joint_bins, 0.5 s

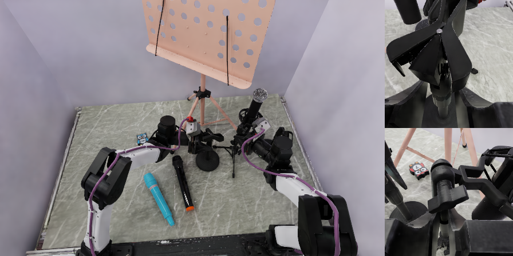R joints -3 79 28 44 -39 -5, 376 -219 185, 80 60 -8, 60 -80 1, 10. L joints -33 124 77 34 59 11, 369 -108 150, -5 -99 -10, -100 5 0, 34. Camera -84 -25 924, 57 -2 -82, -6 -100 -2

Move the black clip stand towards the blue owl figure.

128 128 129 125 128 128 144 128 124 131 136 131 129 1
